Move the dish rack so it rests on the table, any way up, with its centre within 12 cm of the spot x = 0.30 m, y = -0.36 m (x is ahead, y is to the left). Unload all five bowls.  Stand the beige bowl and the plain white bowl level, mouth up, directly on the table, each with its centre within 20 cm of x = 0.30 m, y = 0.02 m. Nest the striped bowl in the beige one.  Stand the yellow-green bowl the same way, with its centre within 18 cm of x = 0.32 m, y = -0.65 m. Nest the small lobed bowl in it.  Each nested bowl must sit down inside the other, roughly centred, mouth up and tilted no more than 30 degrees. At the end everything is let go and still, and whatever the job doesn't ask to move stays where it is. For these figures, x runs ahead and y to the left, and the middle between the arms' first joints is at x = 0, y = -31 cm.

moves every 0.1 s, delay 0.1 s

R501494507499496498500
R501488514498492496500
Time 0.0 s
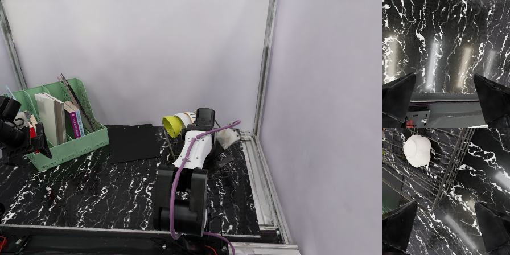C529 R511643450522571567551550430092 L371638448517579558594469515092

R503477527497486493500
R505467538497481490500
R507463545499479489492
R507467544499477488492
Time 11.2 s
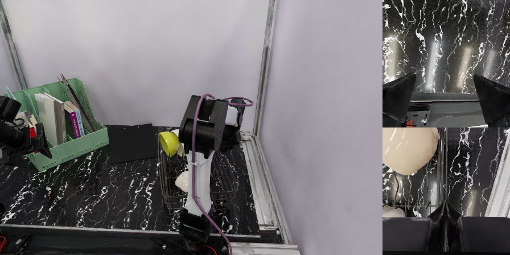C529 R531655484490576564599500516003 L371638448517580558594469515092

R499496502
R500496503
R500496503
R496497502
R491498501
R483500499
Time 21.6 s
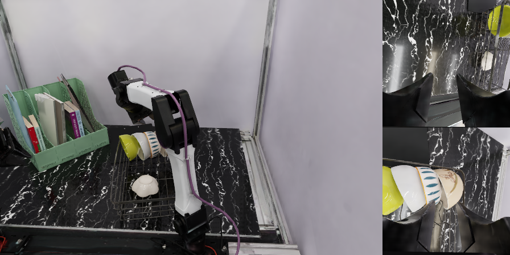C529 R459623493517558579588454514036 L360637449540564566575436517040

R478528492491496474500
R473531491492495472500
R473532490492495470500
R479531492492496473500
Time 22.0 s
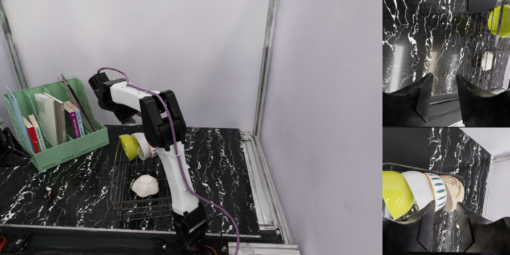C529 R448621495526551582578439514036 L360637449540564566575436517040

R473535491493495471500
R473538490493495468500
R480536491493496471500
R476541490493496470500
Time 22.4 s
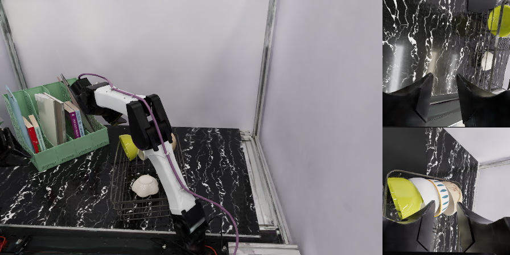C529 R438621496531544584568428513036 L360637449540564566575436517040

R481544489492497470500
R480541492494497471500
R488540491492497475500
R492540489491497475500
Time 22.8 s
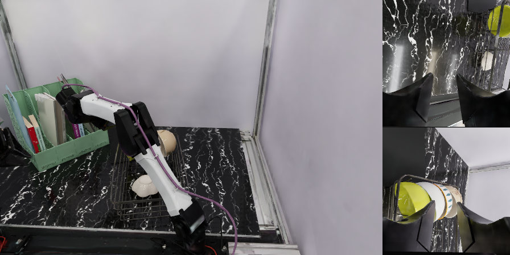C529 R429626496536535586555417511036 L360637449540564566575436517040

R494537490492497477500
R492536491492498479500
R491540490491497479500
R491540491491497480500
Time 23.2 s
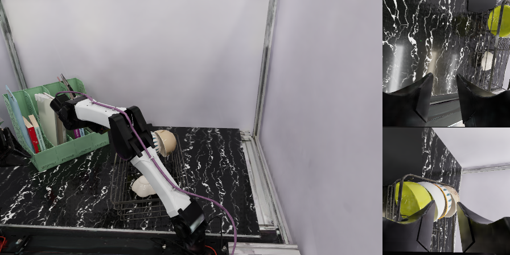C529 R426627496539531587548413509036 L360637449540564566575436517040

R495540490491497480500
R496538491491497480500
R495537491491497481500
R494537492491497482500
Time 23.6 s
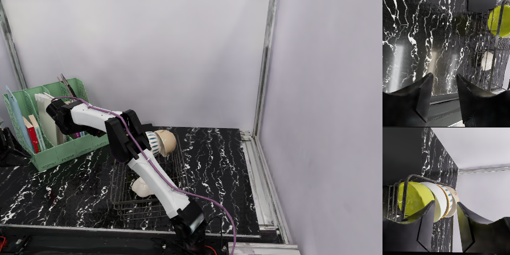C529 R424628495540528587543410509036 L360637449540564566575436517040

R495537492491498484500
R498535492490498485500
R500534492490498485500
R502534492490498486500
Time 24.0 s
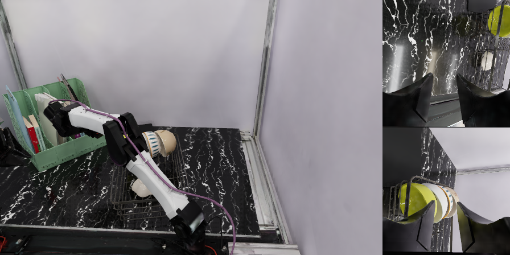C529 R423629495541526587541409508036 L360637449540564566575436517040

R501534492490498486500
R501534492490498486500
R501533492490498487500
R502526493492498489500
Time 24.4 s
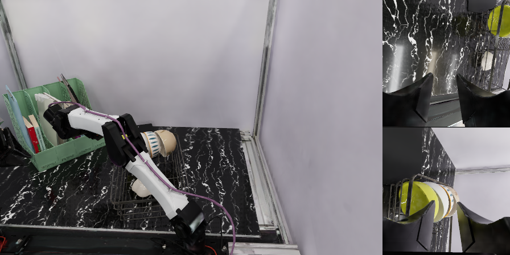C529 R422632495542527587537408511036 L360637449540564566575436517040

R503515495494499493500
R503505498496499497500
hold
hold
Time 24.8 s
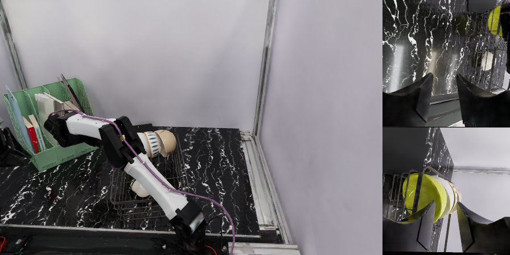C529 R423638493543528586528405517036 L360637449540564566575436517040

hold
hold
R500498501
R500497501
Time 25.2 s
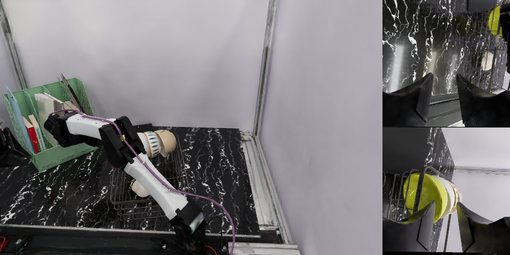C529 R423638493543530585528406519036 L360637449539564566575436517040

R500497501
R500496501
R500496500
R500496500
R500496500
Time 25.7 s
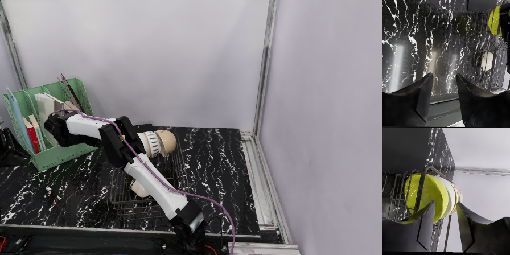C529 R423638493542530585528406519036 L360637449540564566575436517040

R500497500
R500496500
R501496499
R501496500
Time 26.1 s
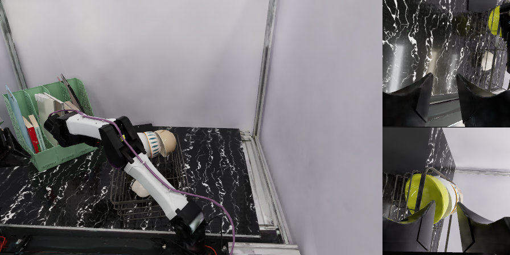C529 R423639493542530586529406519036 L360637449540564566575436517040

R501498500502500499500
R500499501503499497500
R502501501505499494500
R503500501508499491500
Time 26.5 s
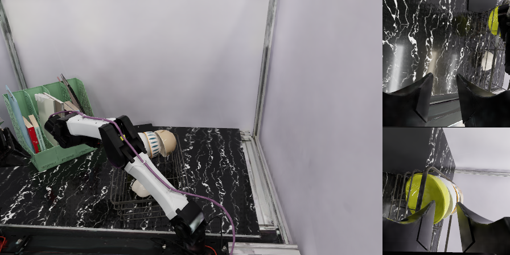C529 R423640493542530586526406520036 L360637449539564566575436517040

R508499501510500490500
R511496501511500491500
R513492505510501495500
R514489510509502498500
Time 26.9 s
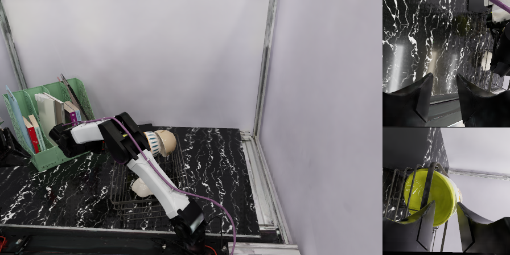C529 R427645492542523588514403519036 L360637449540564566575436517040

R513487513509502501500
R515490513507503501500
R516492512506503500500
R510492509505503500500
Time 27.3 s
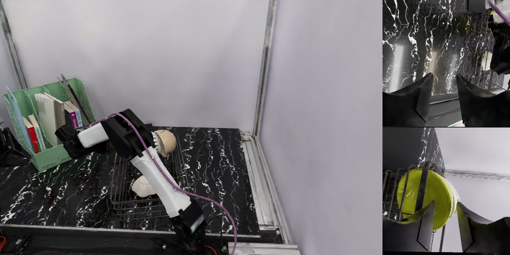C529 R430644494541519589514402515036 L360637449539564566575436517040

R508494506505502499500
R507495506505502498500
R509497506505502497500
R511496507506503496500
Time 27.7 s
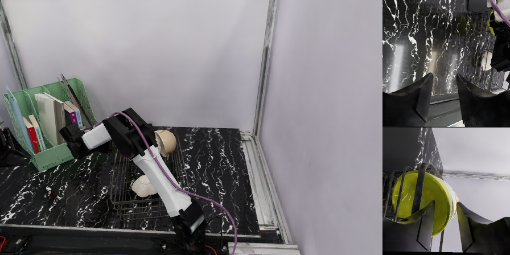C529 R432644495541517590512402513036 L360637449539564566575436517040

R512495506506503496500
R511496505505503497500
R509497504504504497500
R508498504502504498500
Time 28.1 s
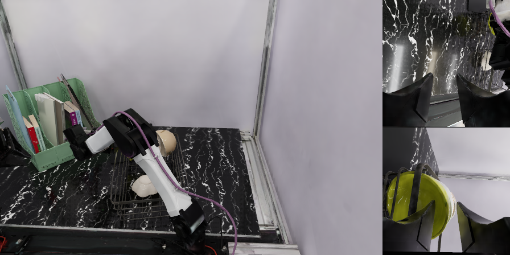C529 R433643496540512591510401509036 L360637449539564566575436517040

R507499503502504498500
R506501502501503499500
R505502501501503499500
R505503501
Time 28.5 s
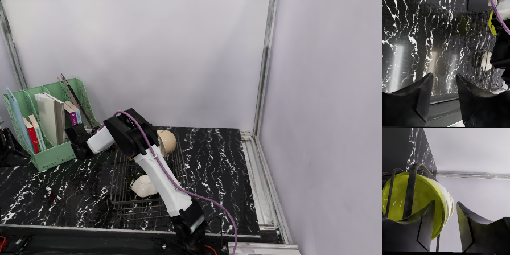C529 R434642497542511590509401508036 L360637449539564566575436517040

R503503501
R501504500
R500504500
R499505500
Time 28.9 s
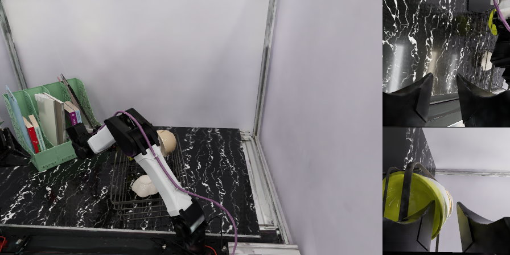C529 R435642497544510589509401507036 L360637449539564566575436517040

R499505500
R499505500
R499504500
R499504500
R499504500
R499504500
R499504500
R499503500
hold
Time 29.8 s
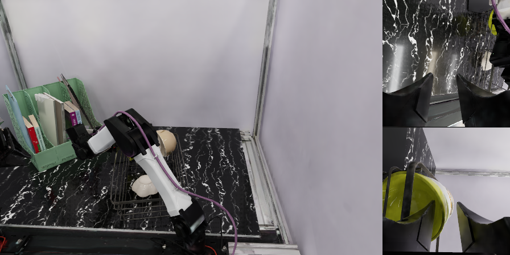C529 R435642497544510589508401507036 L360637449539564566575436517040

hold
hold
hold
R499500500500500500464
R499500500500500500464
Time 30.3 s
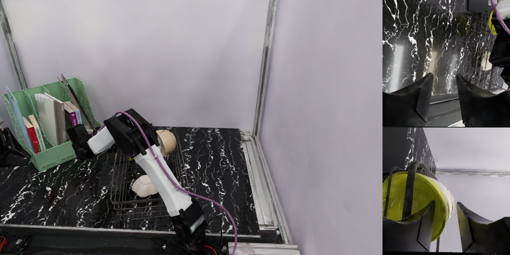C529 R435643497544510589508401507029 L360637449539564566575436517040

R499500500500500500477
R499500501500499500493
R499500501500499500493
R499500501500499500493
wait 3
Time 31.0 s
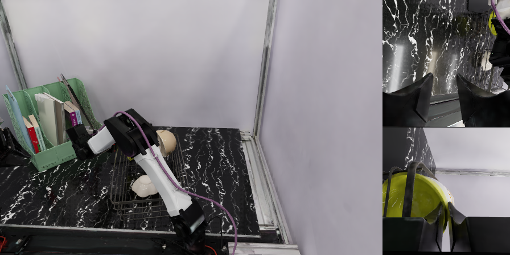C529 R435643497544510589508401507007 L360637449539564566575436517040

hold
R497499501501499499493
R496498502502499498493
R494496503503499496493
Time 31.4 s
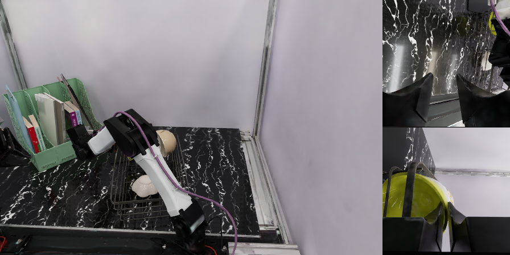C529 R435643497544509589507400507007 L360637449539564566575436517040

R494493503504499495493
R494490502505499495493
R496488501506498495493
R497483499506499495494
